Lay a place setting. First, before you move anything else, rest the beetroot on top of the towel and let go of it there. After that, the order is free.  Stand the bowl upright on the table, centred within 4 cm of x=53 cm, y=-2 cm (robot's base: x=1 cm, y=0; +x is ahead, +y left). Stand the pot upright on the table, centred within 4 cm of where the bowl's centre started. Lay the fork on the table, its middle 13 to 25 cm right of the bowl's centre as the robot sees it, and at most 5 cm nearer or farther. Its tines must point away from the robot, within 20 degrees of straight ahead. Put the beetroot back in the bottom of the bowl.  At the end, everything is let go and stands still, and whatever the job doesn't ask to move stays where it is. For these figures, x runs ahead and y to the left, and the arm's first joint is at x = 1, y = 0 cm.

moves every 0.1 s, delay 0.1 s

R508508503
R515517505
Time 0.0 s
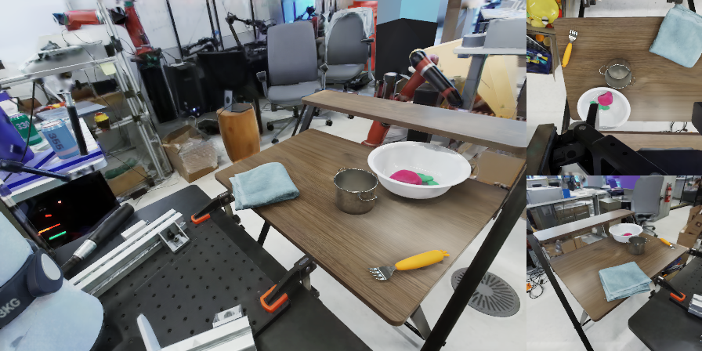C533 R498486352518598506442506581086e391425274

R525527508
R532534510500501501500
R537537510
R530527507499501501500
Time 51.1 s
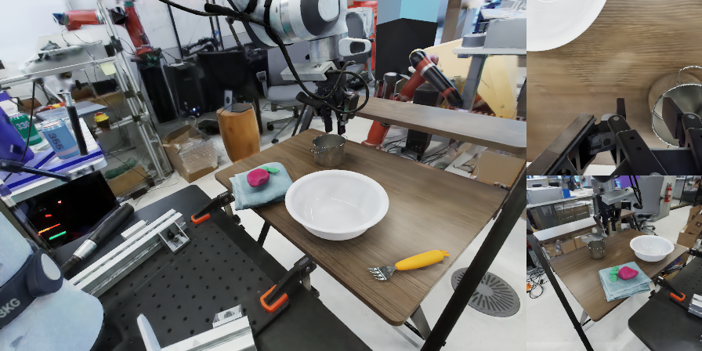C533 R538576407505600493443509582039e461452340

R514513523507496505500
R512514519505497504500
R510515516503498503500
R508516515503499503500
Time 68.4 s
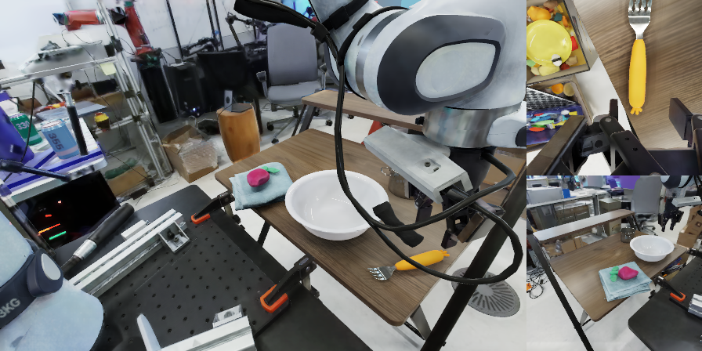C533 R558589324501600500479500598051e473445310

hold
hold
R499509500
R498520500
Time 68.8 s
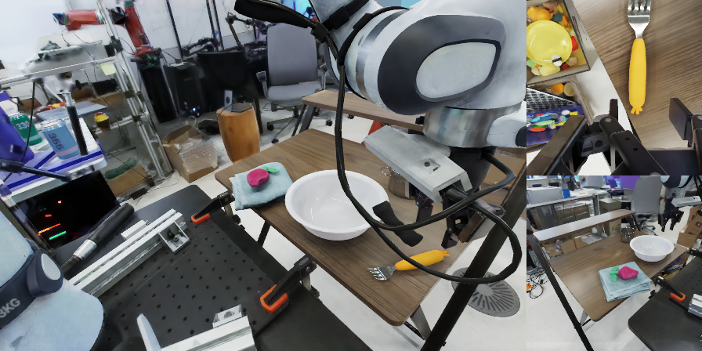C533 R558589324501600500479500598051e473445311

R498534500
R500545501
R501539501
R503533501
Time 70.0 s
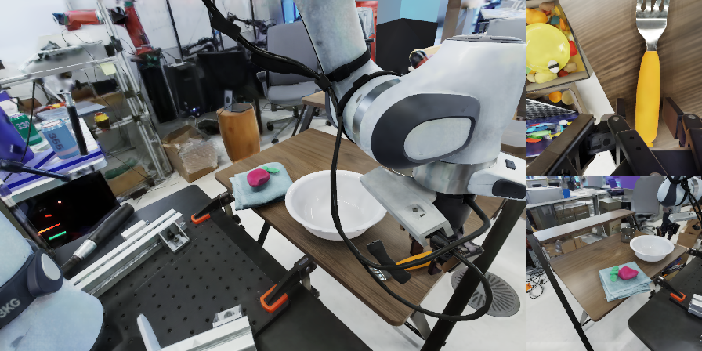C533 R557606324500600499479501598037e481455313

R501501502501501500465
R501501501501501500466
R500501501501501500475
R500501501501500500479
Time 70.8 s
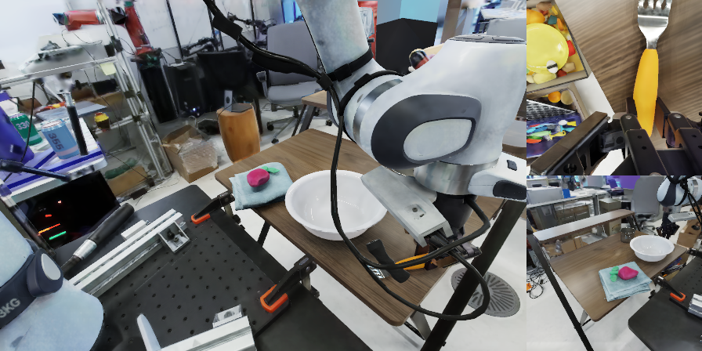C533 R558606325500600500480500598021e481455312

hold
hold
R500491500
R500481500
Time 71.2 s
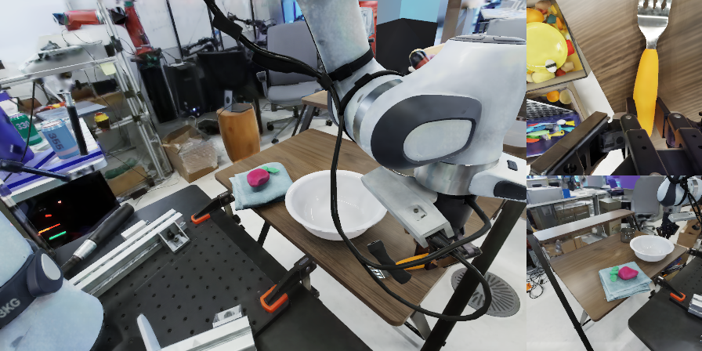C533 R558606325500600500479500598021e481455312

R499471499
R498462499
R496465498
R492472497
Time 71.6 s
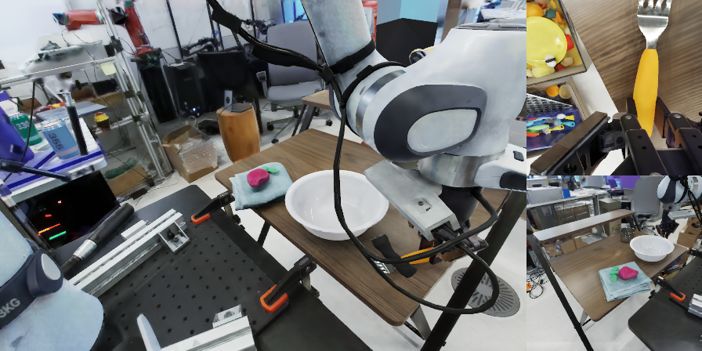C533 R560602326502600501479499598021e480454312

R489480495
R487487494498500503490
R486489493498500503490
R488490493
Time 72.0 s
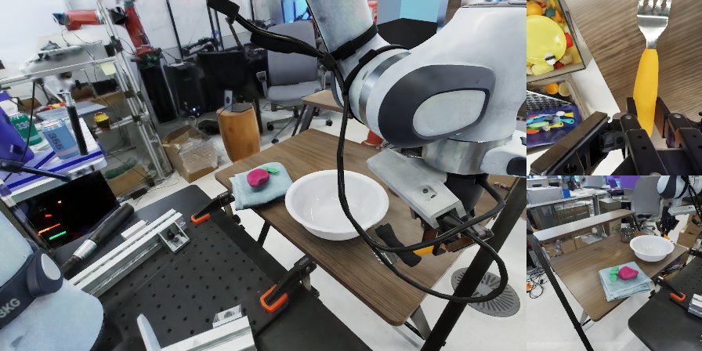C533 R560599326501600502479499598021e478451311

R492491495
R496493497
R499497499
hold
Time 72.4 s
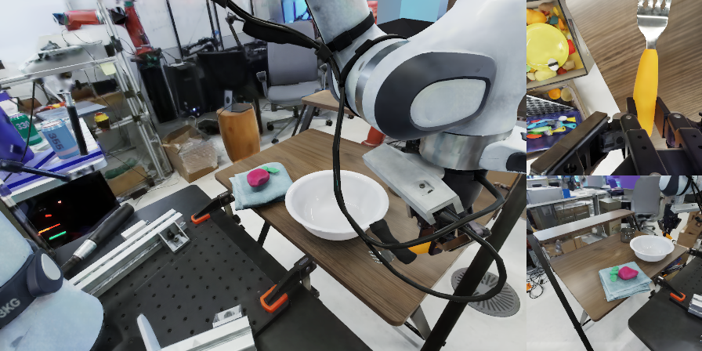C533 R558596324499600501480499598021e476449311

R501502500
R502503500
R502503500
R503502500
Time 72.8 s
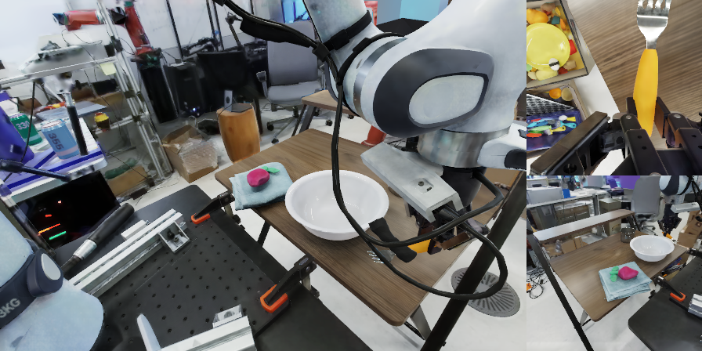C533 R557596324499600500478500598021e476448311

R502502500
R502502501
R502503501
R502502501
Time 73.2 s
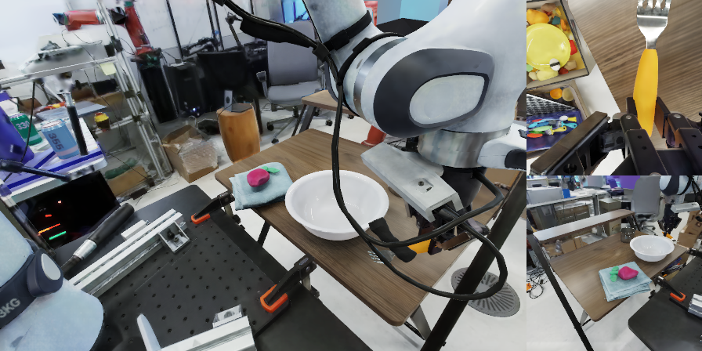C533 R557596324499600500479500598021e476448311

R502492501500503499490
R502482501500506499490
R502475500500513499490
R500469500500519500490
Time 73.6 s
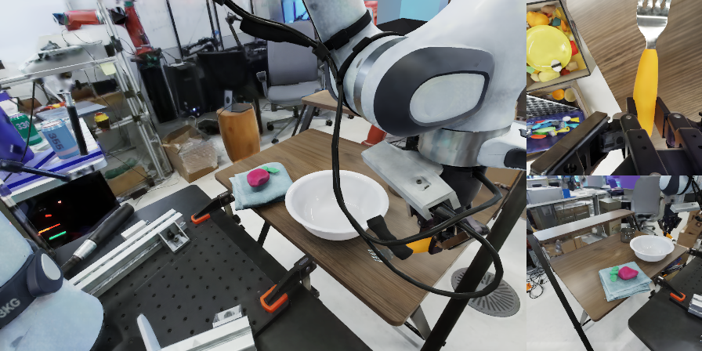C533 R558595324500600500483500599021e475448312

R497468500501523500490
R495470501501526501490
R493473501502527501490
R491475502502527501490
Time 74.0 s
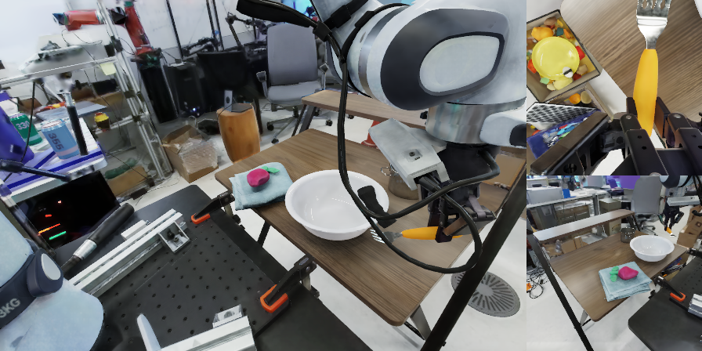C533 R559587323501600498506502600021e472444312

R489476502503528501490
R488476502503528501490
R487476502503528500490
R487476501503528500490
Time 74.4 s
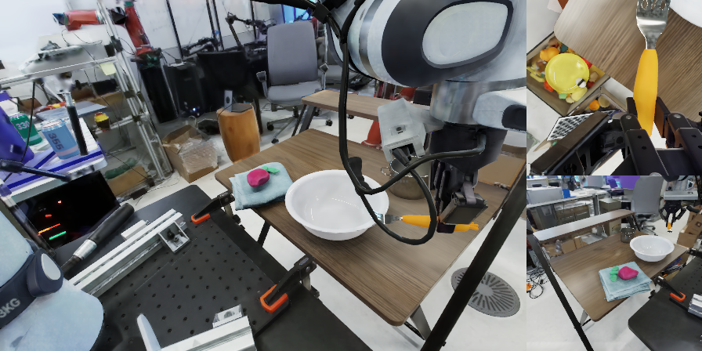C533 R559582323501600497533502594021e469442313

R485476501503528501490
R484476501504528501490
R483477500504528501490
R482479500504528501490
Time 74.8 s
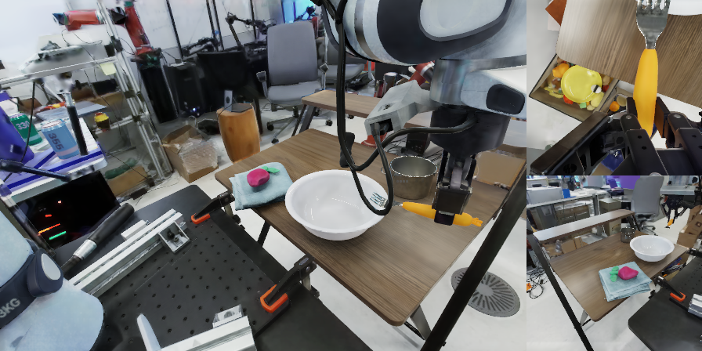C533 R558576322501600497558502582021e465438314

R479481499504528501490
R478484498504528501490
R476488497504529500490
R475491497504529500490
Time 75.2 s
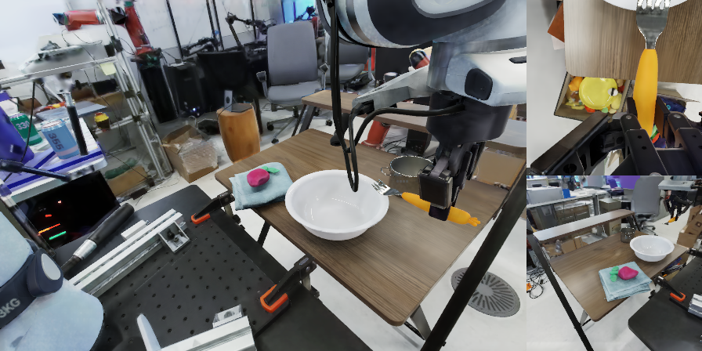C533 R554572320500600497578502562021e461435313

R475497497504528500490
R477501498504528500490
R481506499504528499490
R485509499504528498490
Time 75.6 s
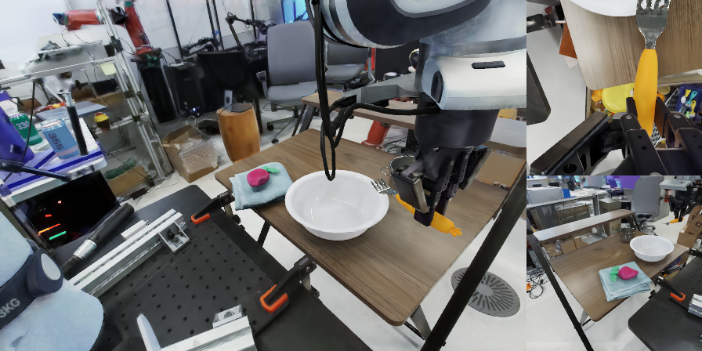C533 R548572317498600497593503537021e458433312

R488511500503528498490
R490513501503528498490
R493515501503528498490
R495518501502528498490
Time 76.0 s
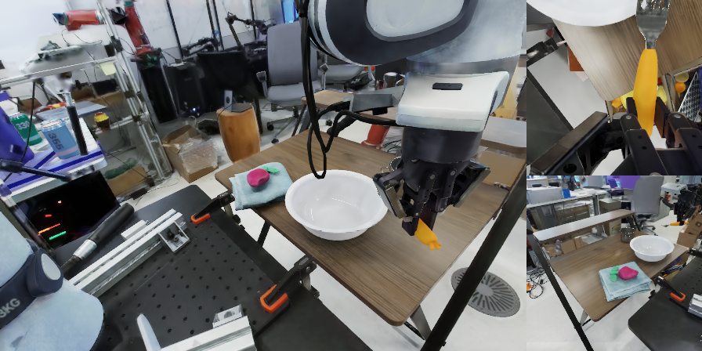C533 R545576316498600498599502510021e458433313

R497519500502528498490
R498520500501528498490
R499521500501528497490
R499521500501528497490
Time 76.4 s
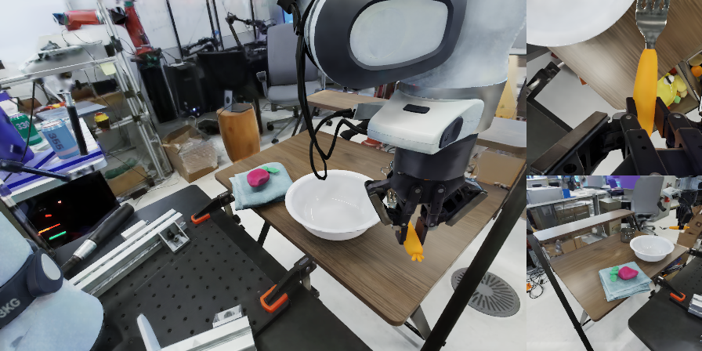C533 R543581316498600499598502482021e459435316

R500521501501528498490
R500521500501528498490
R502520500501529498490
R503520500501529498490
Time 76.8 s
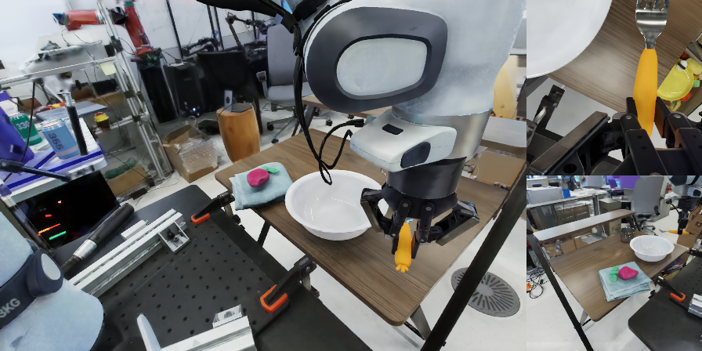C533 R541586316498600499590502456021e461438319

R504521500501528497490
R506522501501528497490
R507525501501523497490
R507527502501517498490
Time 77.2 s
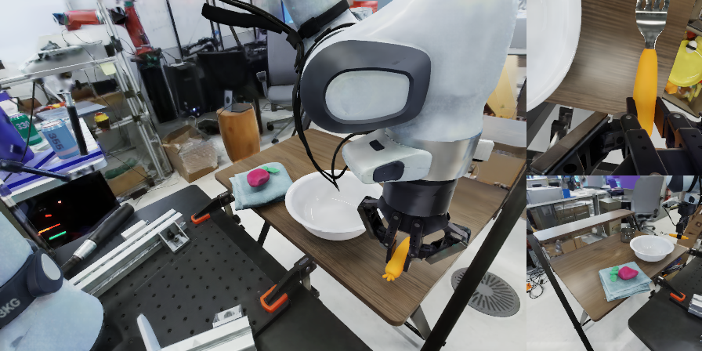C533 R540592315498600499574501433021e464441322

R508526503501512498490
R509524504501509498490
R509519505501506498490
R509516504502504498490
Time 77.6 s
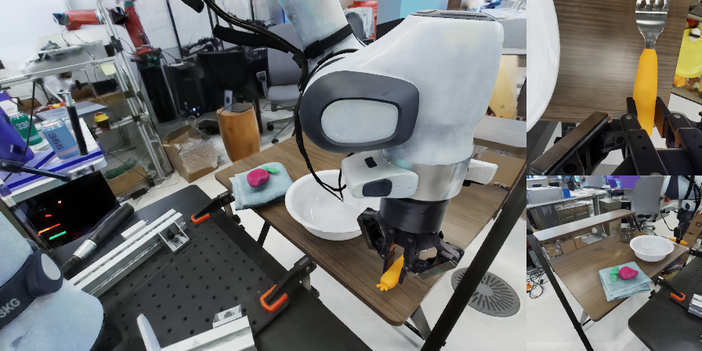C533 R540599314498600498566500425021e467446325

R509514504502503497490
R509513504503503497490
R509513504503502498490
R509513503503502498490
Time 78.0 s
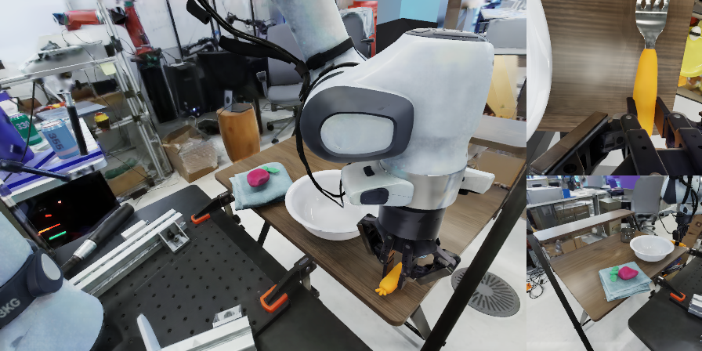C533 R540602315498600497564499423021e469448327

R509511503503501498490
R508509503503501498490
R508506503503500497490
R508504504503500497490
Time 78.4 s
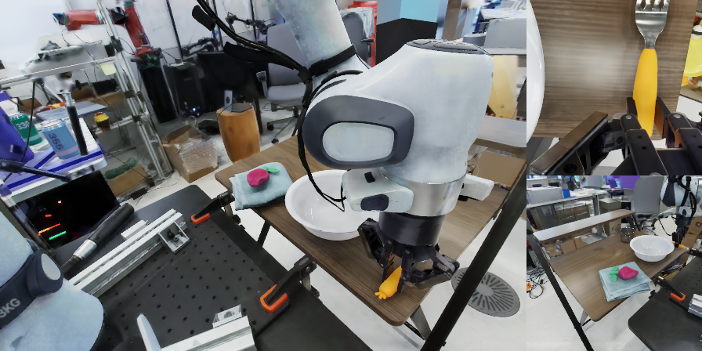C533 R540604315497600497563500423021e470450327

R508503504503500497490
R507503504503500498490
R506503502
R504502500
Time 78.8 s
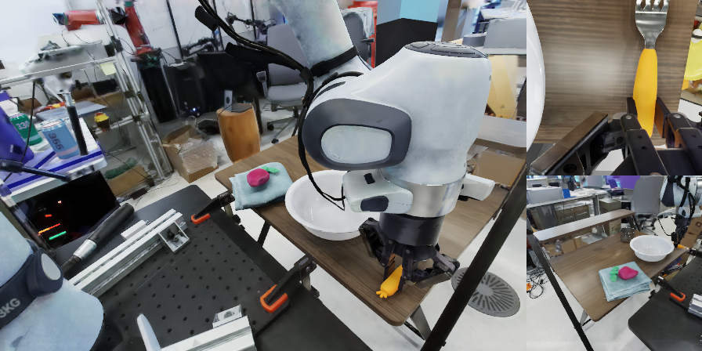C533 R541605316499600499563500422021e471450327

R503501500
hold
hold
hold
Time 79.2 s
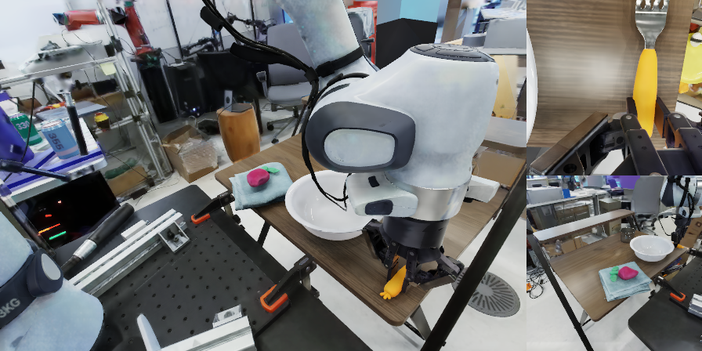C533 R542605315500600500563500423021e471451326

hold
hold
hold
R499500499500500500523
R499500499500500500523
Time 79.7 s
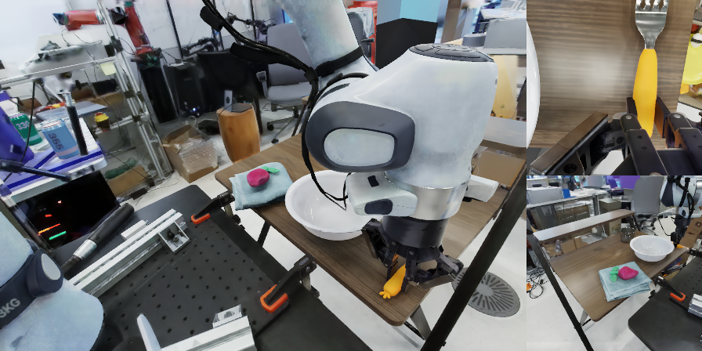C533 R542605316500600500563500423021e471451326

R499500499500500500523
R499500499500500500515
R499500500500500500507
hold
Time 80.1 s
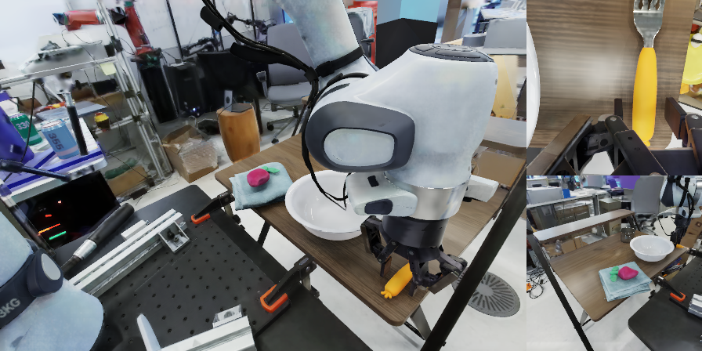C533 R542605316500600500563500423044e471451326

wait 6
R499489500
R499479500
R496465503
R492452507500498500500
R482446516500495502505
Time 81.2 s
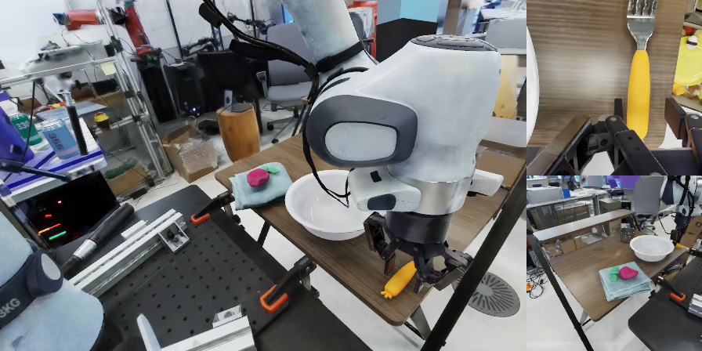C533 R544602315502600500564499423044e469449326

R473446523500494503505
R465452529501493503507
R460459532501492503500
R463469526500493504500
